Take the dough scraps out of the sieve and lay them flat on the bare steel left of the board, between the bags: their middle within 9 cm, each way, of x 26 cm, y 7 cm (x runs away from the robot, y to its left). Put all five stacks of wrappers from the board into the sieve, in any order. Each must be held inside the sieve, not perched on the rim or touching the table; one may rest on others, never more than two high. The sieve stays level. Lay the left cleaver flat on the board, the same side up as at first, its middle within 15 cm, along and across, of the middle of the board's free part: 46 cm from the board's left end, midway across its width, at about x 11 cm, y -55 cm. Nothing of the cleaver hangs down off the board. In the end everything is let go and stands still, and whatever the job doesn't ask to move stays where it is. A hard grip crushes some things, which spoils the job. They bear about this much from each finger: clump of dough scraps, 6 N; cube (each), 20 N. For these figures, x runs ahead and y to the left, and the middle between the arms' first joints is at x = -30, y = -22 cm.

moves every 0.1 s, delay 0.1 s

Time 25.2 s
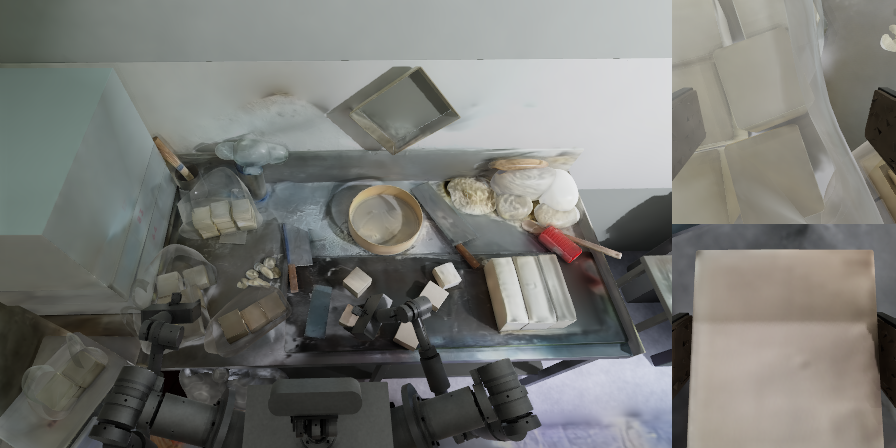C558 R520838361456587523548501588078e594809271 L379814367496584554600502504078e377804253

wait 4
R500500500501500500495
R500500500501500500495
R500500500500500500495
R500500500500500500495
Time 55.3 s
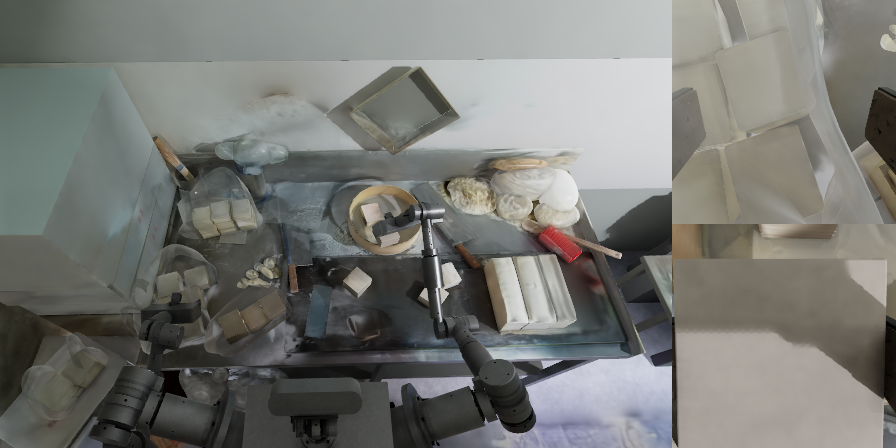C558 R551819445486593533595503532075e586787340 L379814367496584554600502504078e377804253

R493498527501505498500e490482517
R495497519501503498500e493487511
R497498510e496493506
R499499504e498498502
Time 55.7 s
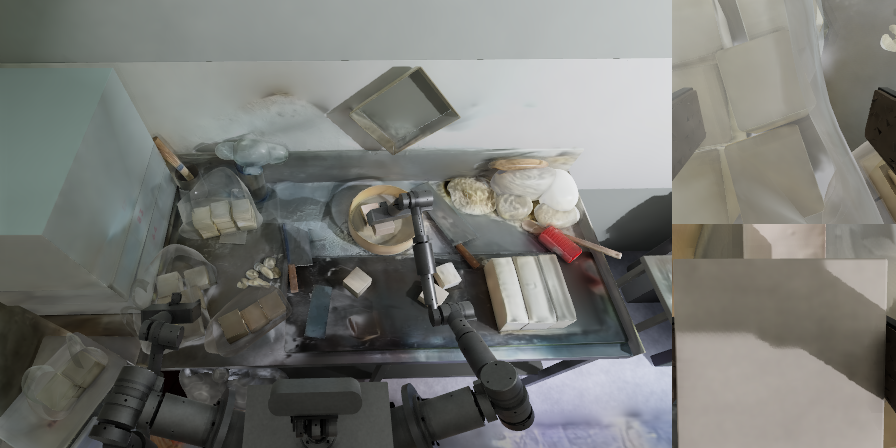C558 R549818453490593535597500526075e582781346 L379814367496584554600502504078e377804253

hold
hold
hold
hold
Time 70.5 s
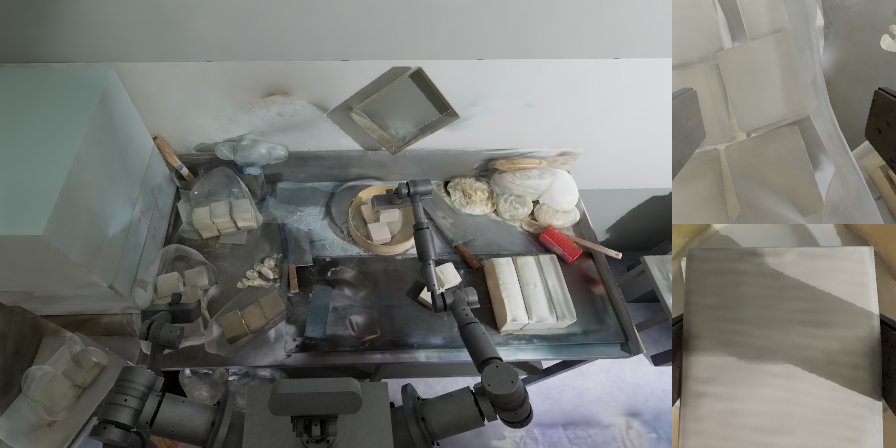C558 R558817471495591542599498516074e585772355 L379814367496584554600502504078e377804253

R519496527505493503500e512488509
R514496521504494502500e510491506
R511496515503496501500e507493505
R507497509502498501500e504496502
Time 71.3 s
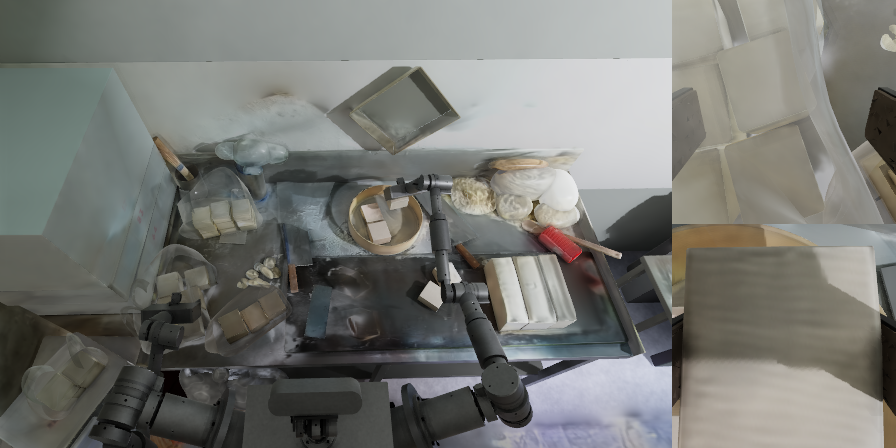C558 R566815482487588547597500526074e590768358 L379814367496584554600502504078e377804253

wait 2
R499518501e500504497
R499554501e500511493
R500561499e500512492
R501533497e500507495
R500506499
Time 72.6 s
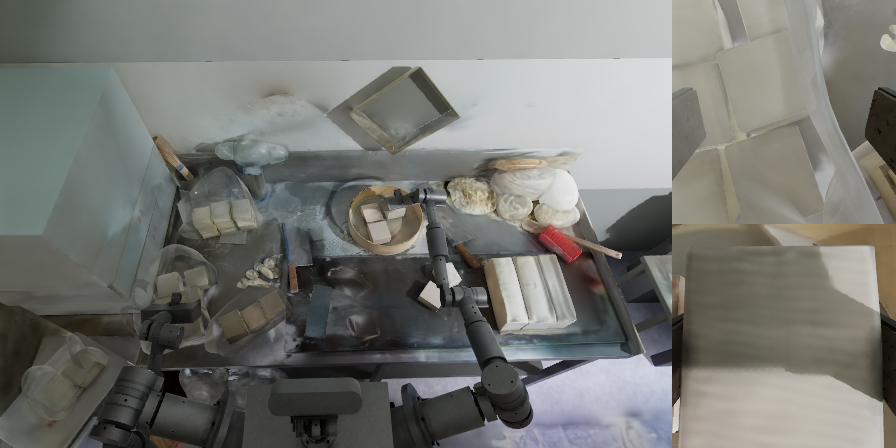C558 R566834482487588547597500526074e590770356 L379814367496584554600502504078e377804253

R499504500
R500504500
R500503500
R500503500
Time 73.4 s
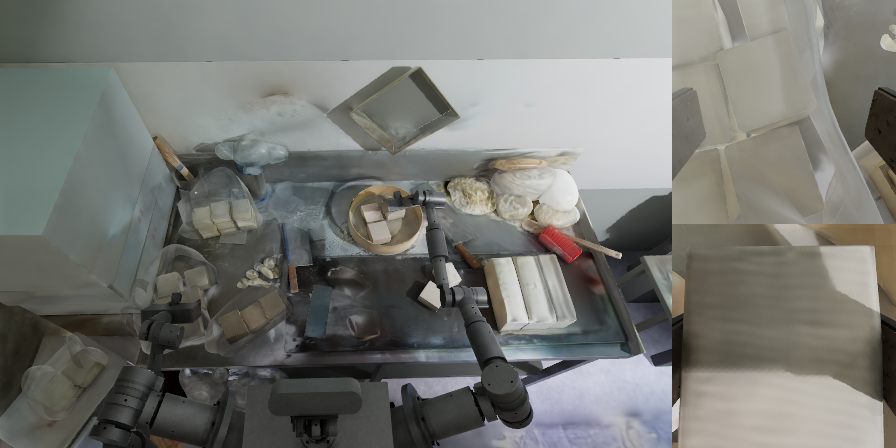C558 R566837482487587547597500525074e590770356 L379814367496584554600502504078e377804253

hold
hold
hold
hold
R500500500500500500514
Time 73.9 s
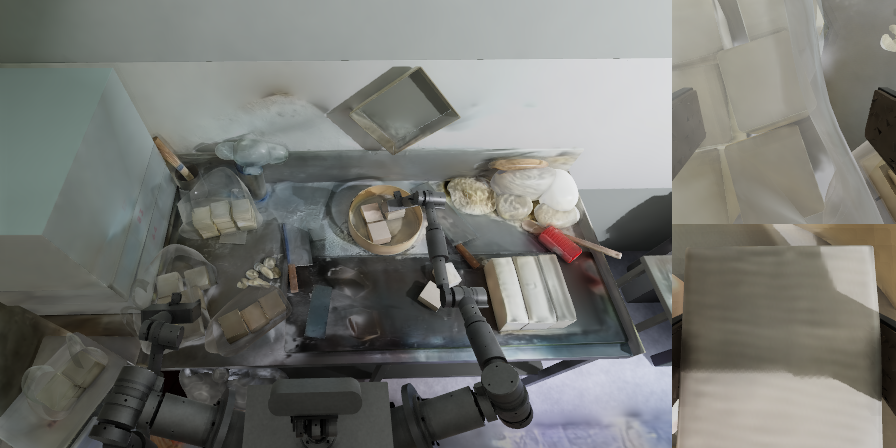C558 R566837482487587547597500526074e590770356 L379814367496584554600502504078e377804253

hold
hold
hold
hold
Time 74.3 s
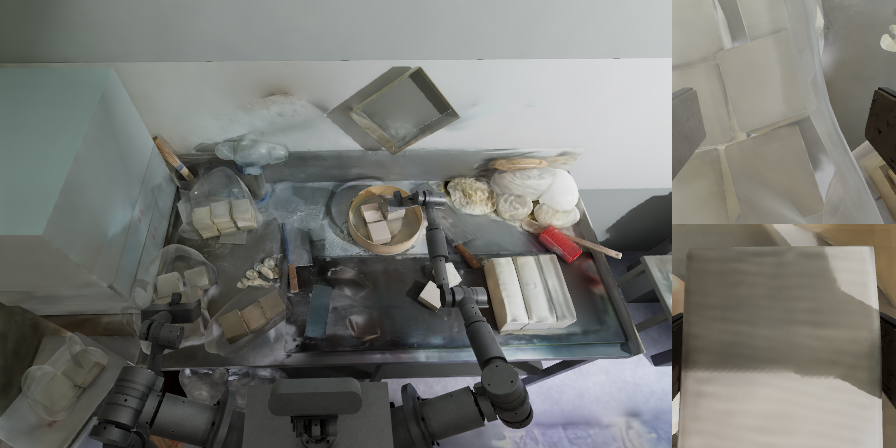C558 R566837482487587547597500525077e590770356 L379814367496584554600502504078e377804253

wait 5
R500486501e500499501
R500455503e500494504
R499434501e500491506
R500445499e500493505
R500476499e500498502
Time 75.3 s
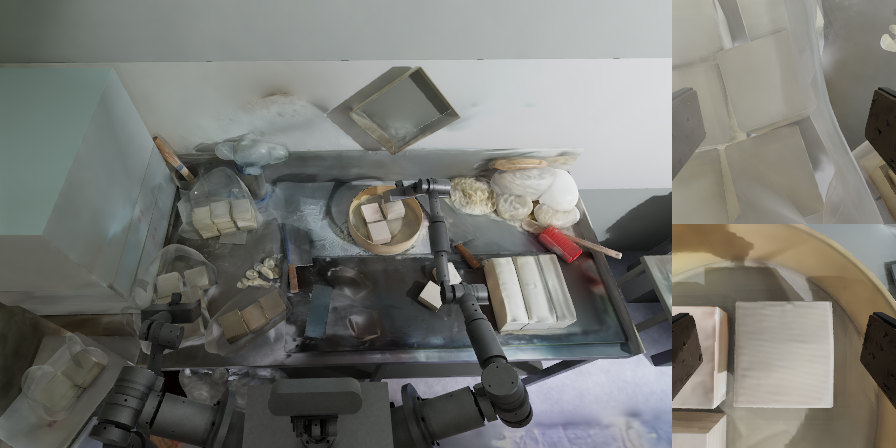C558 R565814483487586549597500526077e589767358 L379814367496584554600502504078e377804253

R500496499
hold
hold
hold
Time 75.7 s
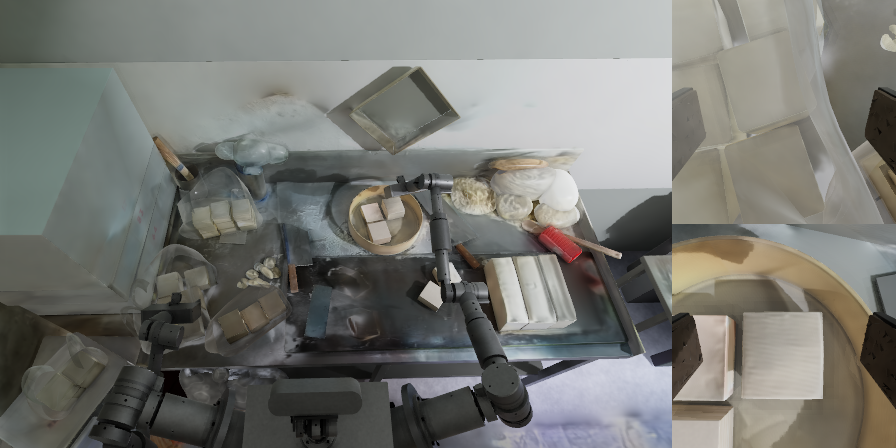C558 R565813483487587548597500526077e590768358 L379814367496584554600502504078e377804253

hold
R502502497e502503498
R509506490498500502500e506510493
R517510478496500504500e510518488
R524513467495500505500e515527481
R531516457495499506500e519532474
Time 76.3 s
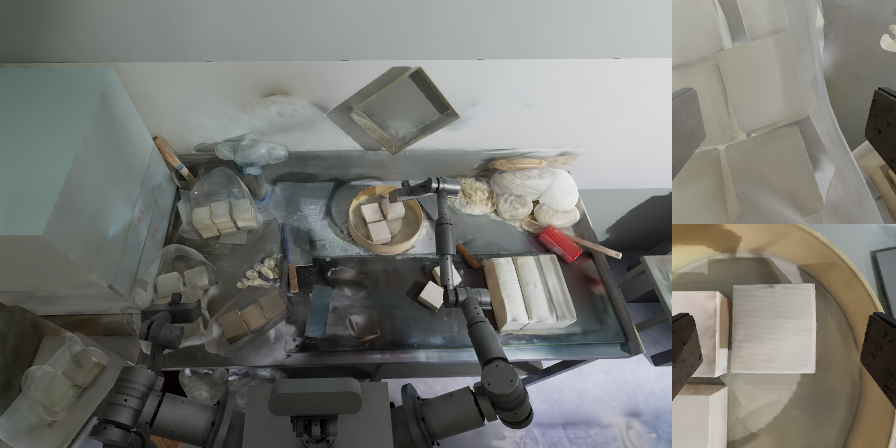C558 R573817474483588544597506525077e594774353 L379814367496584554600502504078e377804253

R537515448494498507500e522535468
R542513440494498506500e524534464
R545509433495498505500e524534458
R544506429496497504500e524531456
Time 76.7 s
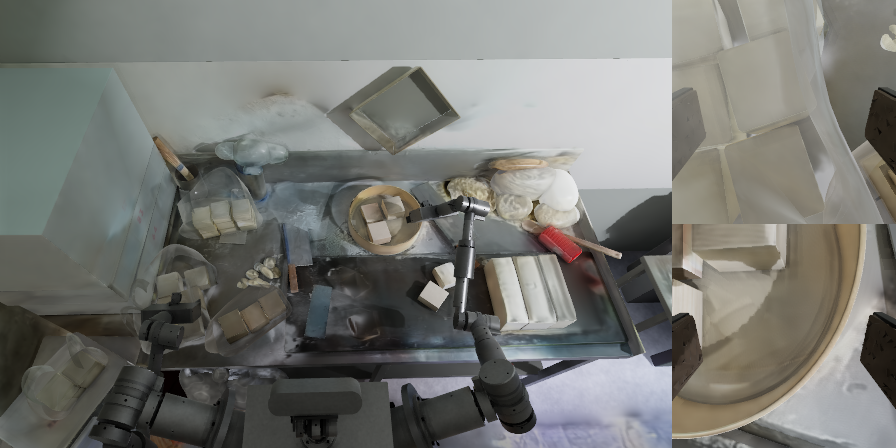C558 R590821449473589536595517528077e604788338 L379814367496584554600502504078e377804253

R541503427496497503500e522527455
R537501428497497502500e520522456
R532498434498496501500e517518459
R526497443498496499500e514512466
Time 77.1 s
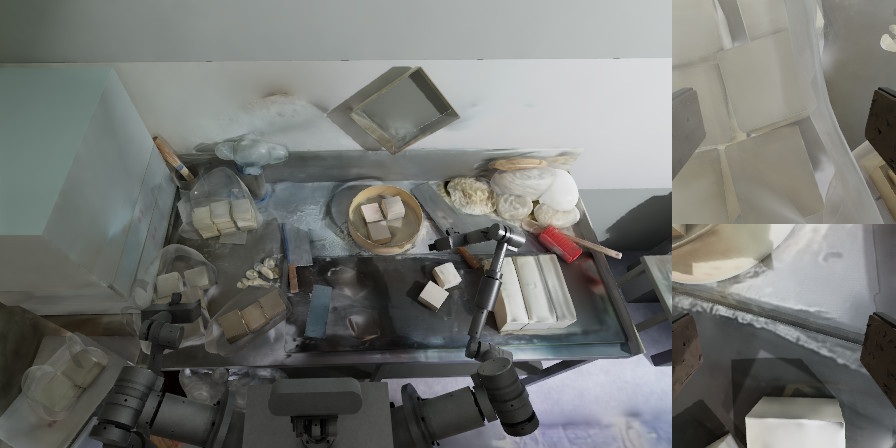C558 R606821419469590531592521532077e612797321 L379814367496584554600502504078e377804253

R518498457498497499500e510508474
R510499475e506504485
R504500491e502502494
R501501498
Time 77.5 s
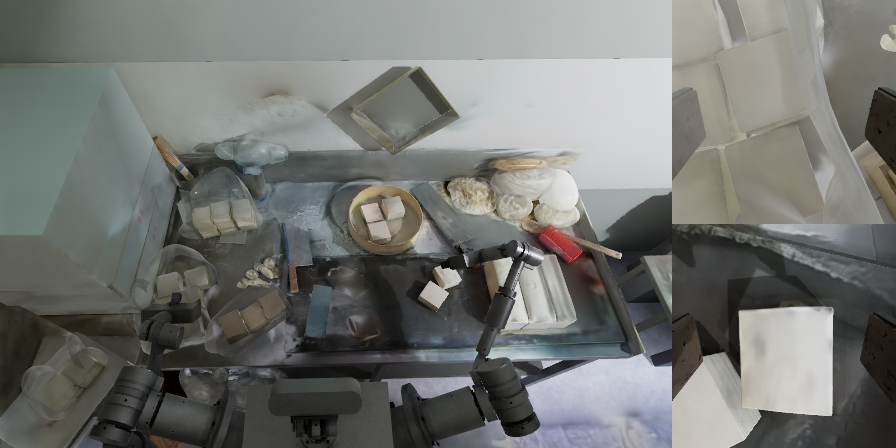C558 R611820408468591528592521534077e615800313 L379814367496584554600502504078e377804253

hold
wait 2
R499505499
R499511497
R500513495
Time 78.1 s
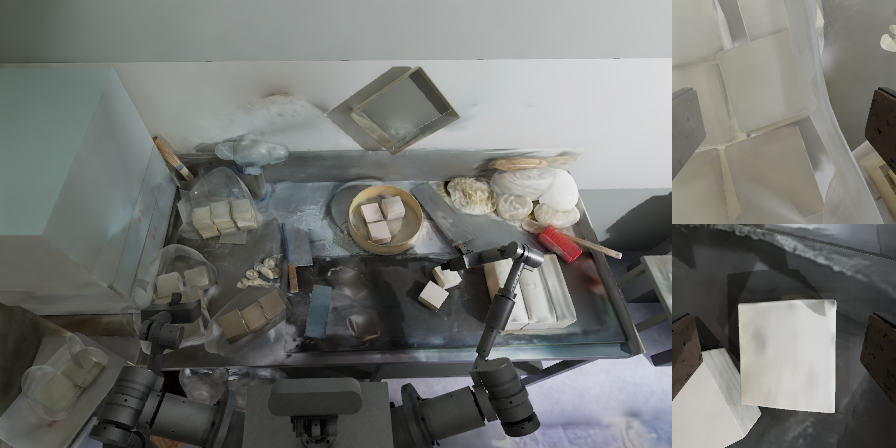C558 R611822407468591528591522534077e615801311 L379814367496584554600502504078e377804253

R500513495500499500500
R499513496
R499511497
R499509498
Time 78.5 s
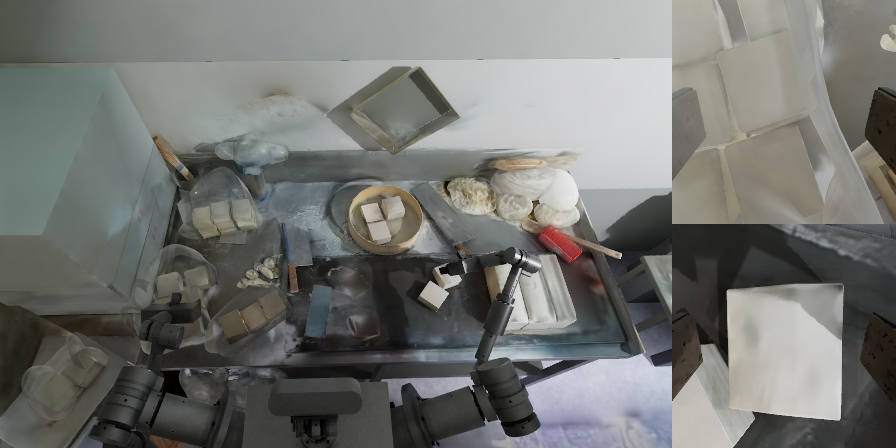C558 R611827405468590528591521535077e614803308 L379814367496584554600502504078e377804253

R500509500
R500505500
R499504499
R499505500
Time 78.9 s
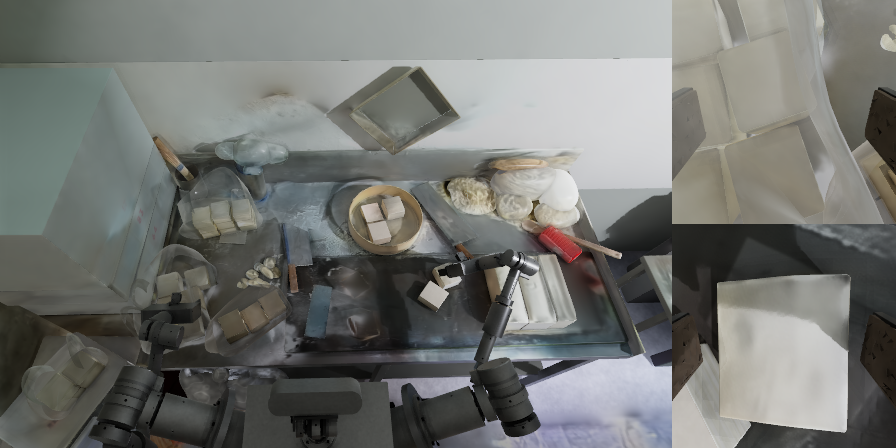C558 R611830405468590528591521535077e613803307 L379814367496584554600502504078e377804253

R497503499
R496501498
R497500499500499499500
R498500499500499498500
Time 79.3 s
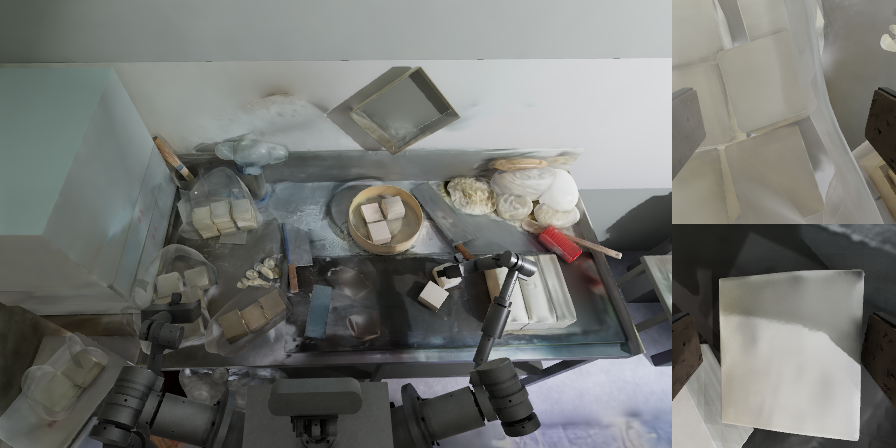C558 R609831404468591528591521536077e613804305 L379814367496584554600502504078e377804253

R498502499502500495500
R499503500503500492500
R499504499503500491500
R499505499503500492500
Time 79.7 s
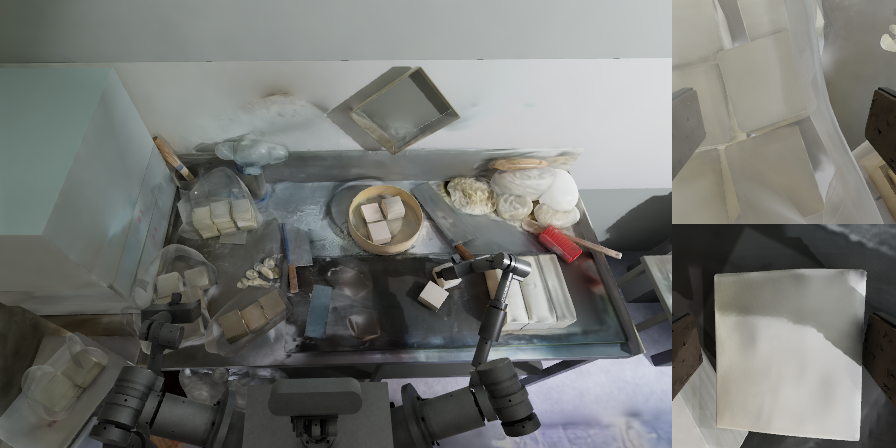C558 R609832404478592531592510537077e612805303 L379814367496584554600502504078e377804253

R499503500502500496500
R500503499501500498500
R500503499501500497500
R500504500501500497500
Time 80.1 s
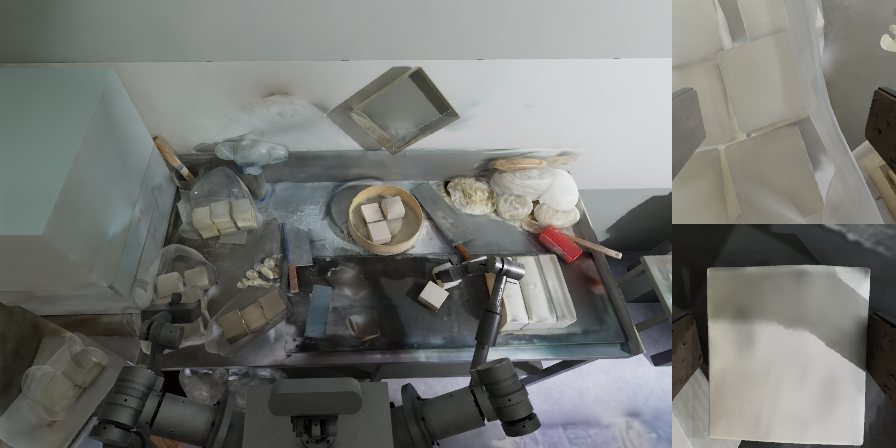C558 R609833404483593533593504537077e611805300 L379814367496584554600502504078e377804253

R500504500501501498500
R500504500
R499504500
R500504500500500499500
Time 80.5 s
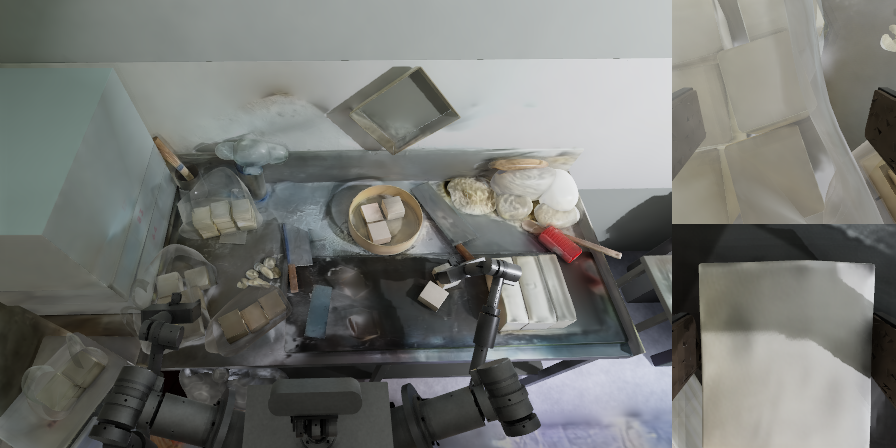C558 R609834404485593535593501537077e610806298 L379814367496584554600502504078e377804253

R500504499
R500504499
R500504500
R500502500
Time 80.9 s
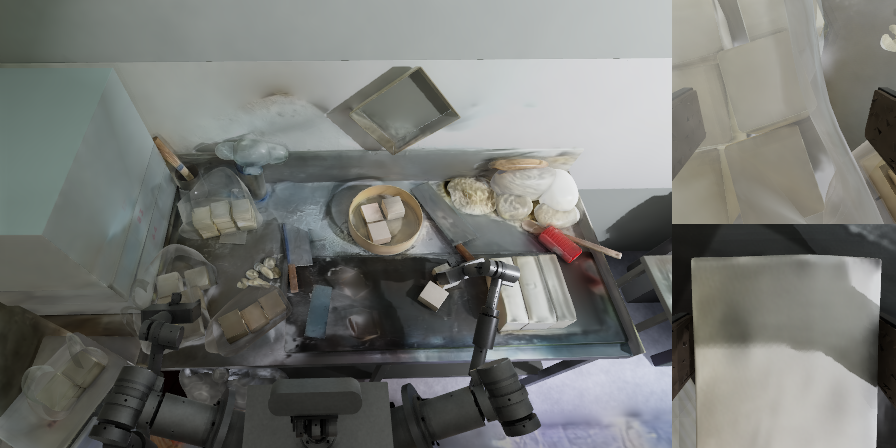C558 R609836404486593535593501536077e610806297 L379814367496584554600502504078e377804253

hold
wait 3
R500501500500500500495
R500501500500500500495
R500500500500500500495
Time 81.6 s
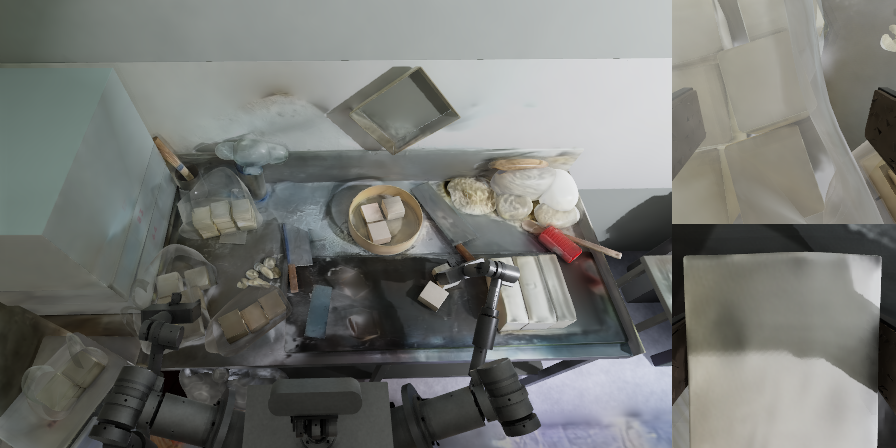C558 R609836404486593535593500536073e610806297 L379814367496584554600502504078e377804253

R500500500500500500495
R500500500500500500495
R500500500500500500495
R499500500500500500508
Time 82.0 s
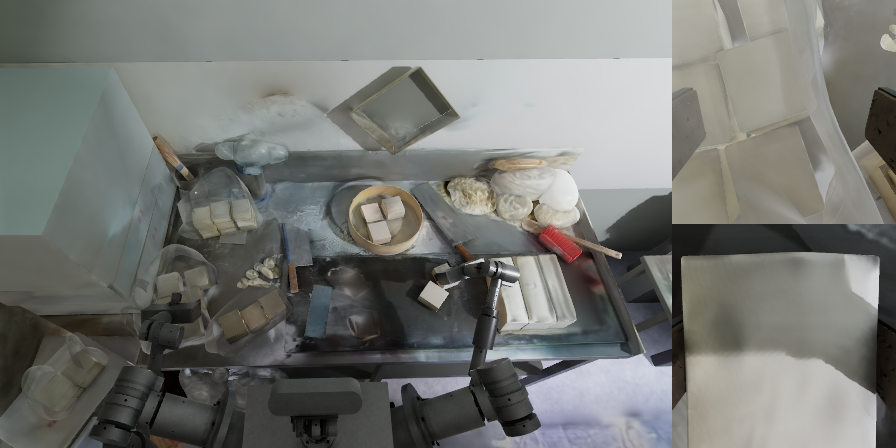C558 R609836404486593535593500536072e610806297 L379814367496584554600502504078e377804253

hold
hold
hold
R500486502e504498508
R500454503e511493524
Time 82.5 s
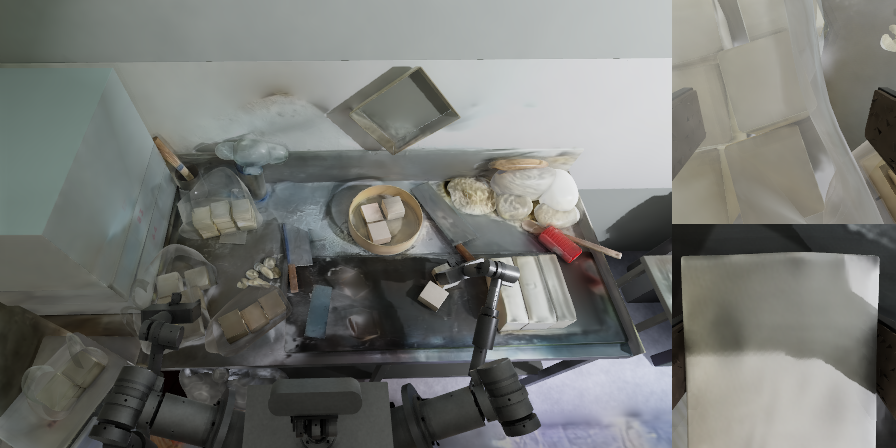C558 R608836403486593533593501537072e611805300 L379814367496584554600502504078e377804253

R499433501e515488535
R501444500e512489529
R501476500e505495513
R501495501
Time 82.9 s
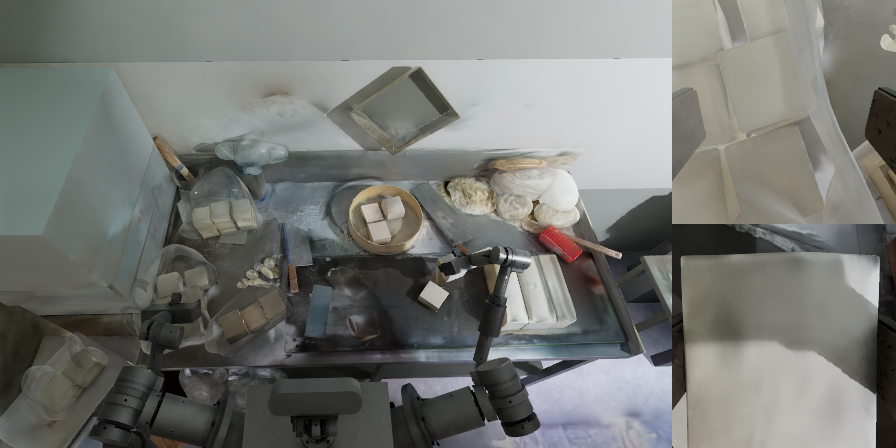C558 R608815404485593534593501537072e615802308 L379814367496584554600502504078e377804253

hold
hold
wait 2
R498501504e499499503
R493503517500501501500e495497512
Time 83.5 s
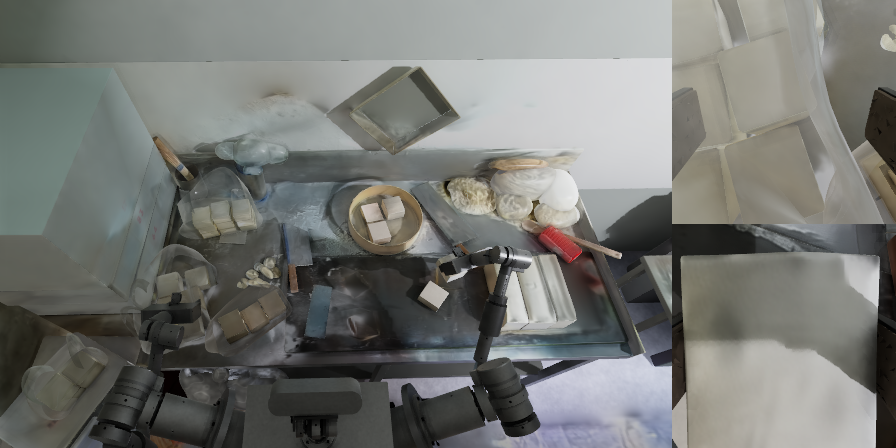C558 R608815404486593534593501537072e614802311 L379814367496584554600502504078e377804253

R486504534500503502500e491494523
R477506547500503503500e486490533
R470506556500503503500e482486540
R465505561499504502500e479481544
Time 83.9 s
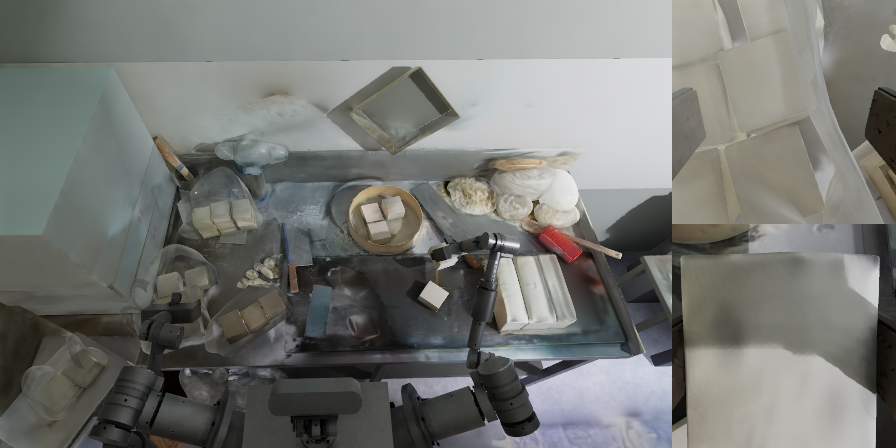C558 R600818423484593534595505532072e609798322 L379814367496584554600502504078e377804253

R461503562500503500500e477477545
R459501559500503499500e476475542
R459498553500503499500e476472540
R462496546501501498500e478473534
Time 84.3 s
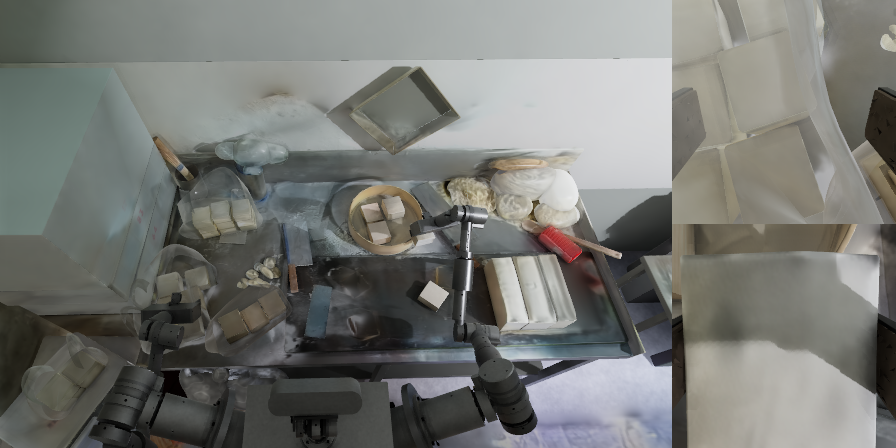C558 R582820447486593534596504527072e599788339 L379814367496584554600502504078e377804253

R468495537501501497500e481476527
R476495526e485480520
R486497515500500498500e492488511
R494498506e497495504
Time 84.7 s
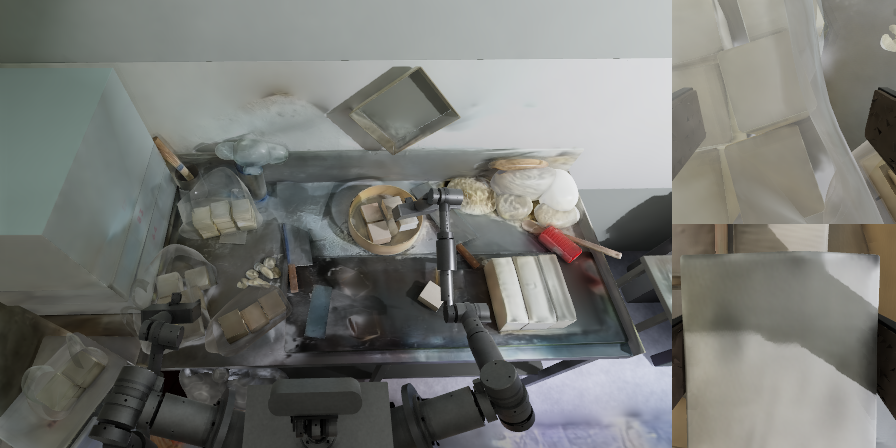C558 R572819459490593534597501526072e593780348 L379814367496584554600502504078e377804253

R499499501
hold
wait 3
R500518501e500506495
R500551501e500514487
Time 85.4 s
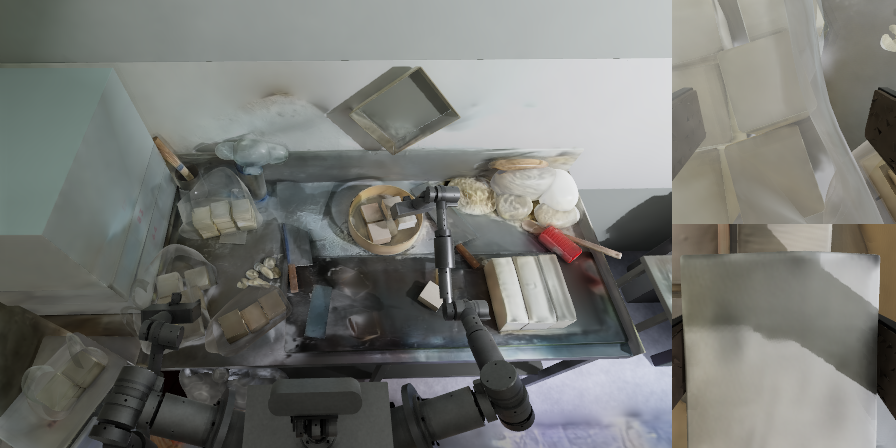C558 R571819461490593536597500526072e592780348 L379814367496584554600502504078e377804253

R500558498e500515485
R500531496e500509491
R499505499
hold
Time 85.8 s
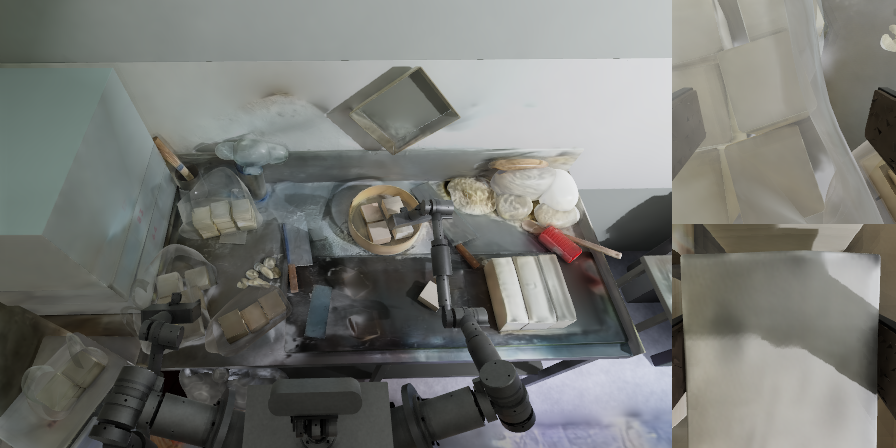C558 R571836459491593534597500525072e592784345 L379814367496584554600502504078e377804253

hold
hold
R500502501
R500504500
R500504500
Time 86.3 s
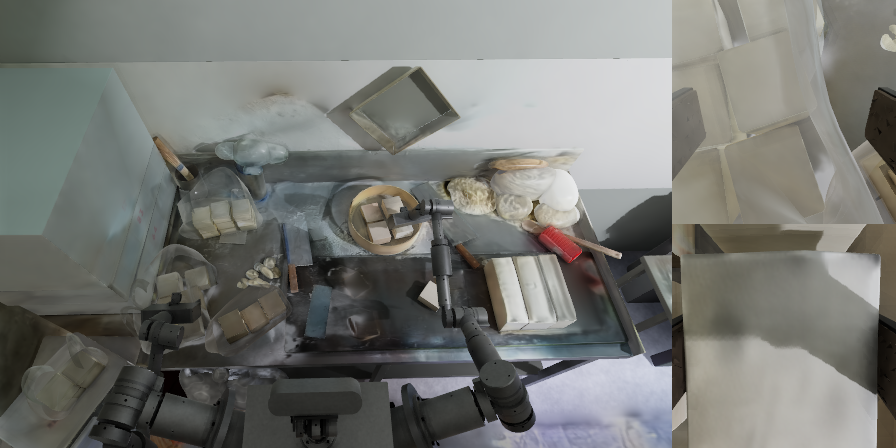C558 R571836459491593535597500525072e592784345 L379814367496584554600502504078e377804253

R500504500
R500504500
R500504500
R500504500
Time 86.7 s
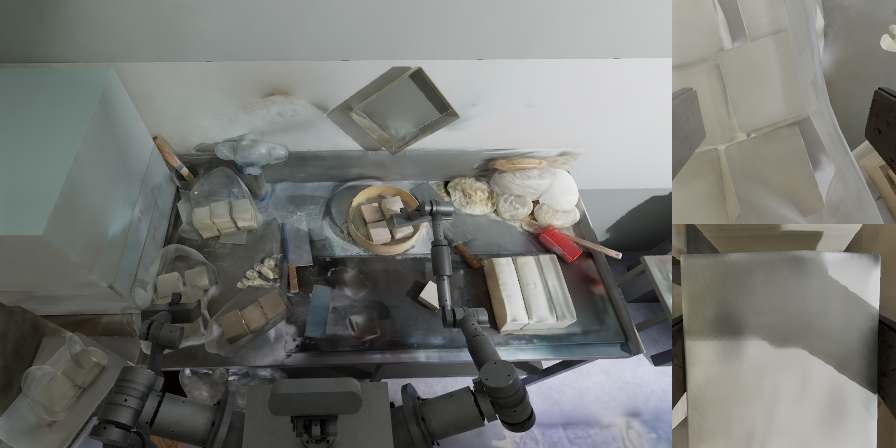C558 R572838459491593535597500525072e592784345 L379814367496584554600502504078e377804253

R500503500
R500503500
R499504500
R499502500
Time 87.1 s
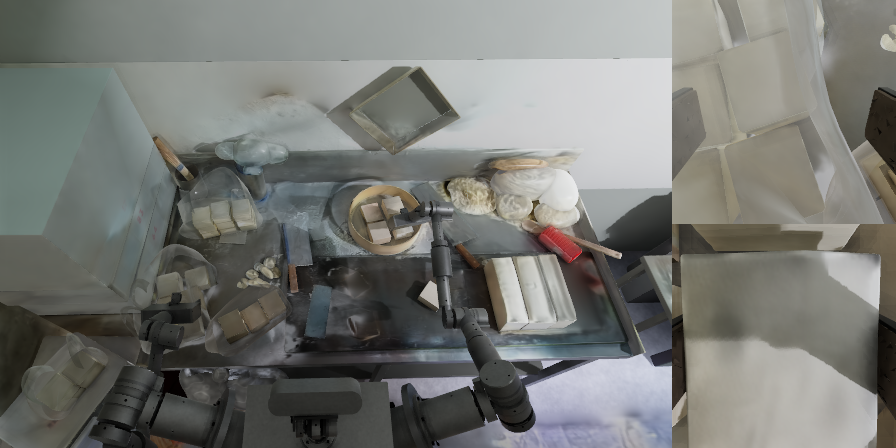C558 R572839460491593535597500525072e593784344 L379814367496584554600502504078e377804253

hold
hold
hold
R500501500500500500514
R500500500500500500506
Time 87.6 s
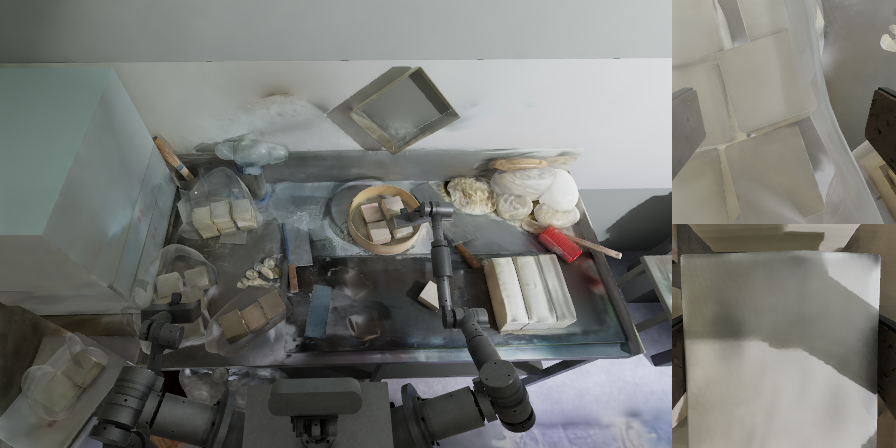C558 R572839460491593535597500525075e593784344 L379814367496584554600502504078e377804253

hold
hold
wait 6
R500485501e501498503
R500450502e501489511
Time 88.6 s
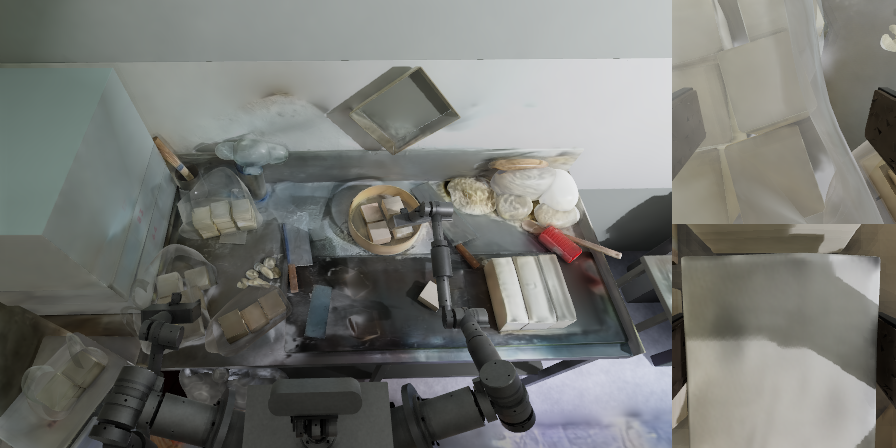C558 R571837460491593535597500526078e593782346 L379814367496584554600502504078e377804253

R499426501e501483516
R500438500e501485514
R500472500e500494505
R501496500
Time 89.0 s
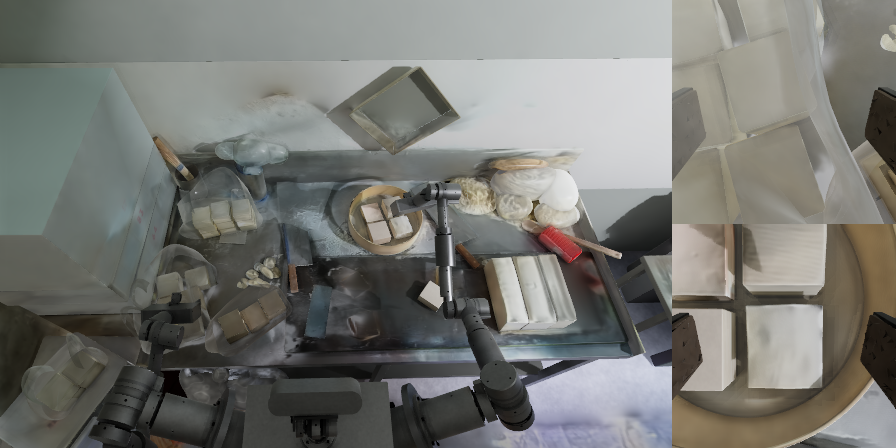C558 R572813461491593536597500526078e593778350 L379814367496584554600502504078e377804253

hold
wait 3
R501502494500499501500e502504496
R503509480498495504500e506514487
R507518462496490508500e512523477
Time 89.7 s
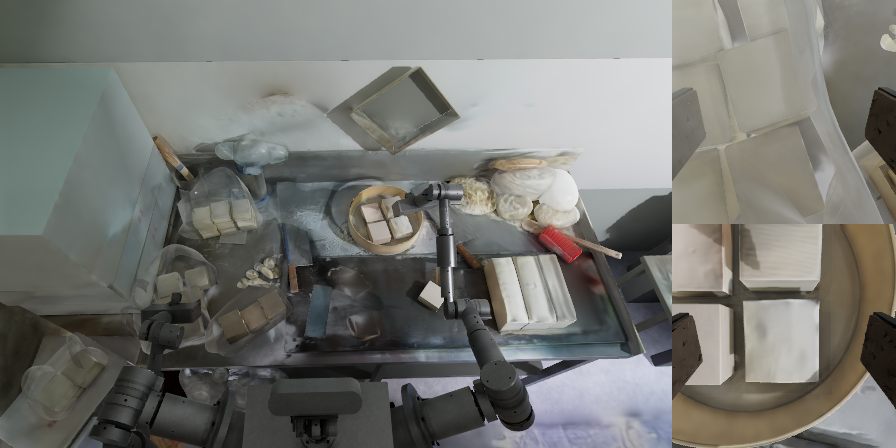C558 R572815457487593535596503529078e595781346 L379814367496584554600502504078e377804253

R512521445495486510500e517531466
R518520431496483511500e520535455
R523515422499482512500e521536447
R528508416502482511500e521533441
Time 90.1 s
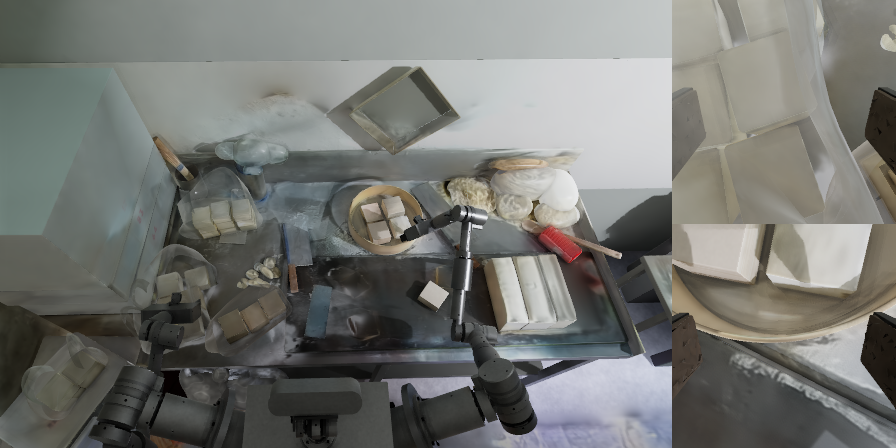C558 R579822429464590524583519552078e602794330 L379814367496584554600502504078e377804253

R530502414504482509500e520528439
R528498418505483507500e516521443
R524495427505485504500e513515449
R518496443504489502500e510509460
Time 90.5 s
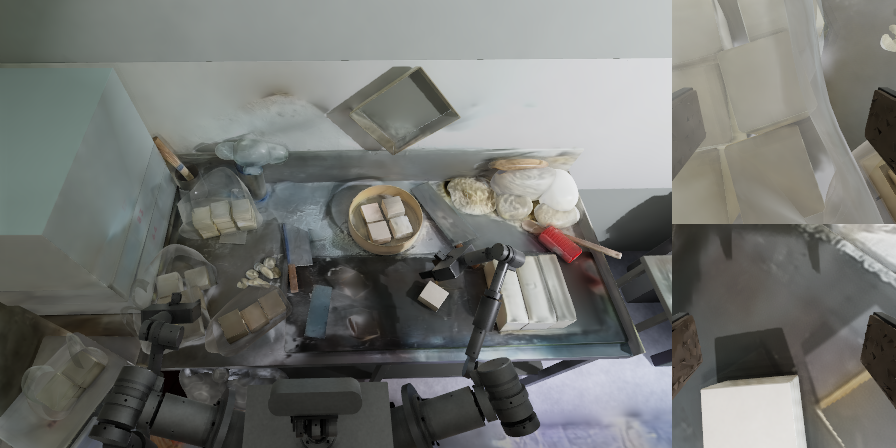C558 R591821394449584519564522573078e609803308 L379814367496584554600502504078e377804253

R511497467503493501500e506505476
R504499487e502502491
R500500498
R500500500
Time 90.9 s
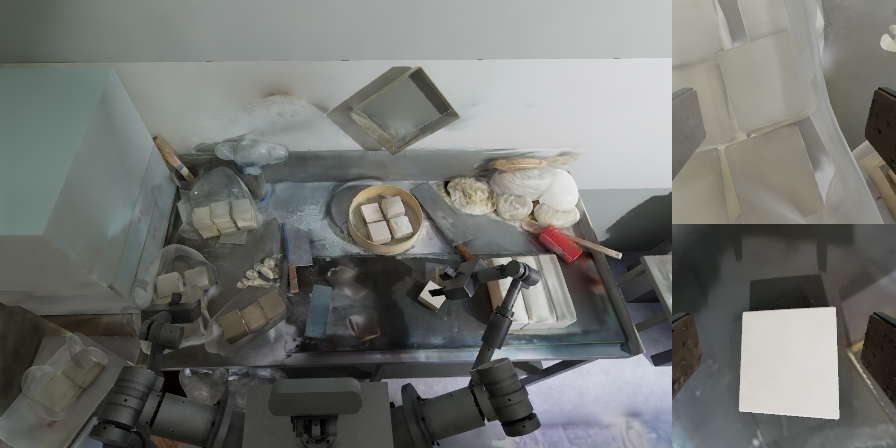C558 R594820386447583518559521578078e611805300 L379814367496584554600502504078e377804253

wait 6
R500506500
R501512499
R501513499
R501514498
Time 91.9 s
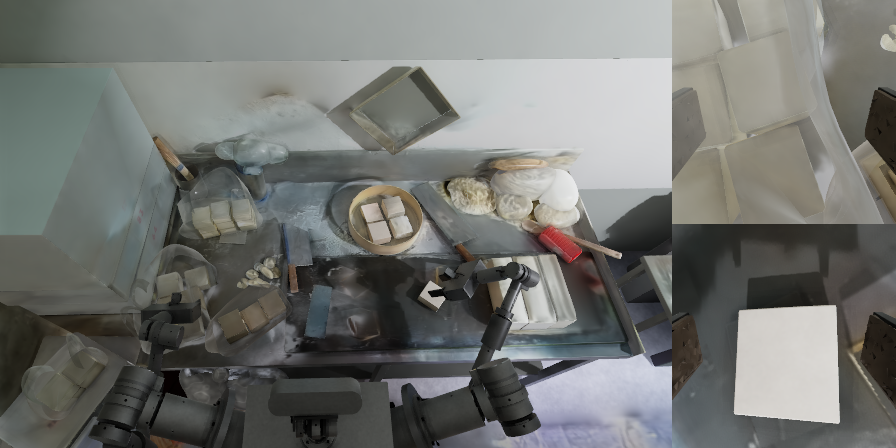C558 R594823386447583518559521578078e610806298 L379814367496584554600502504078e377804253

R500513499500501500500
R500511499
R500510499
R500510500
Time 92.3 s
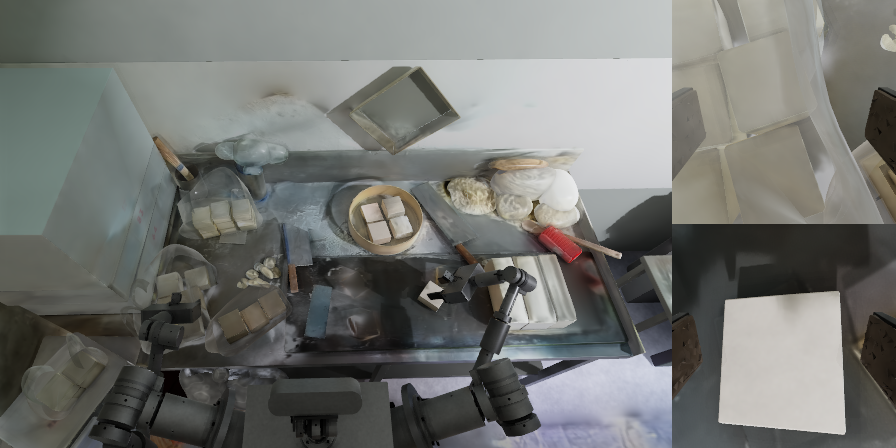C558 R594828385447583519560521578078e609806295 L379814367496584554600502504078e377804253

R500505500
R500503499
R499504499
R498503497
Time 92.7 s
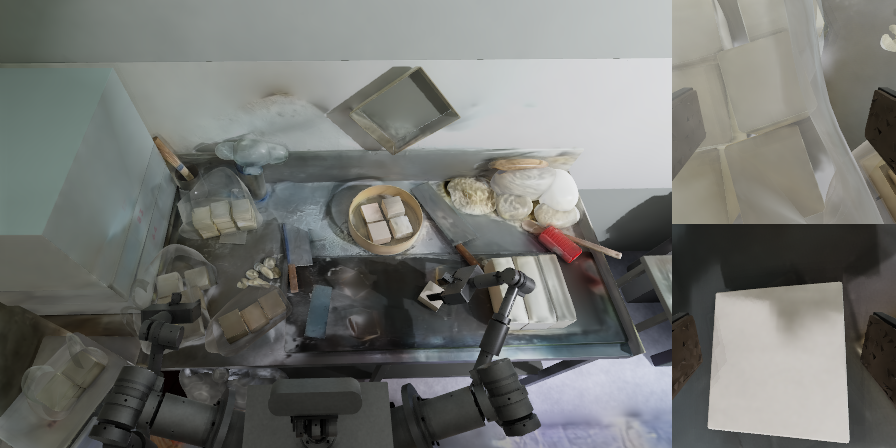C558 R594830385447583519560521577078e609807294 L379814367496584554600502504078e377804253

R497501496
R497501497
R498501497502500499500
R499502498505500496500
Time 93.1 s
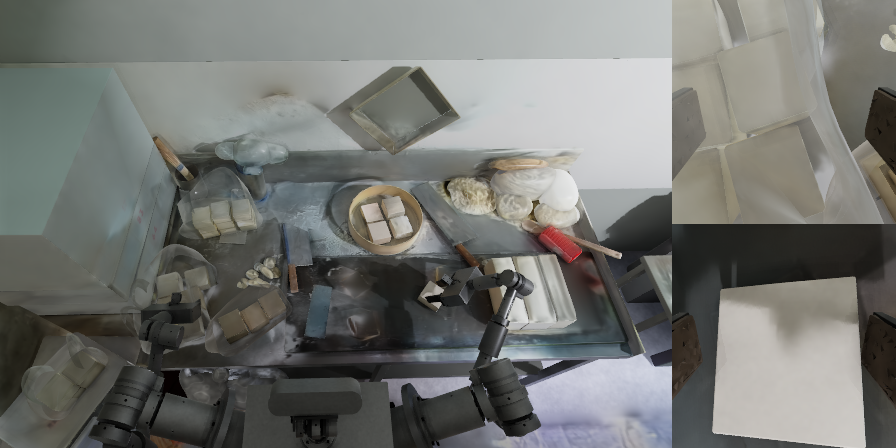C558 R593831384448583520560520578078e608807291 L379814367496584554600502504078e377804253

R499504498506500495500
R498504498506500495500
R499504498506500495500
R500503499504500497500
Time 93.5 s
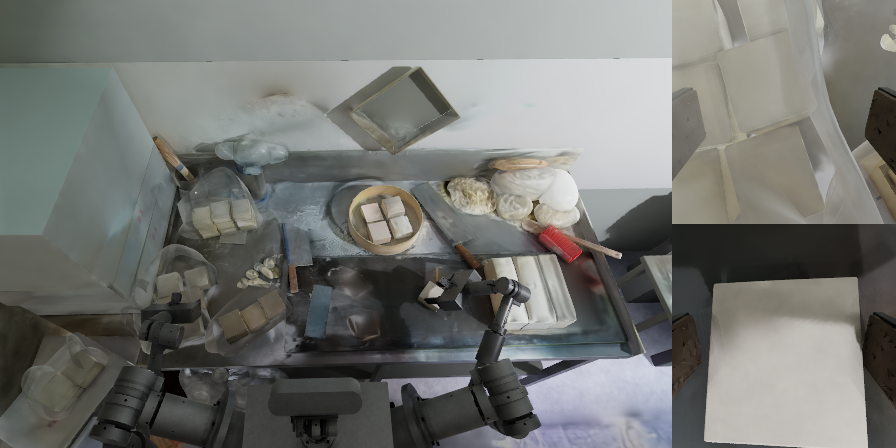C558 R593832384454584528561507579078e606808285 L379814367496584554600502504078e377804253

R499503499502500498500
R499504499502500498500
R500504500502500498500
R500504500502500498500
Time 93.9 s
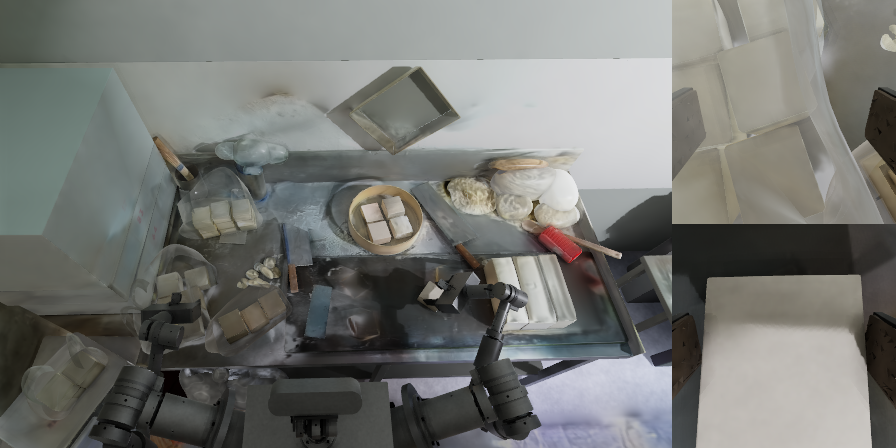C558 R593833383457585531561503579078e604808282 L379814367496584554600502504078e377804253

R500504499
R500504499
R500504500
R500504500
